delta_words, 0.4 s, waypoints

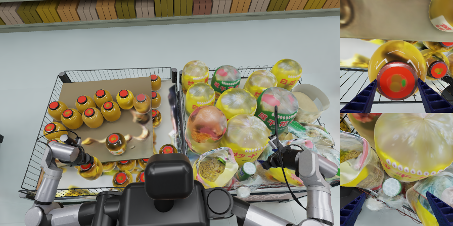R 470 1004 360, -28 84 47, 85 -1 53, 103. L -499 1105 356, -3 99 16, 99 0 16, 68. Camera 1408, -2 85 53, 100 2 0

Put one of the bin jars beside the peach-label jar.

L left 2 up 24 away 33 tipaway 1 close 41
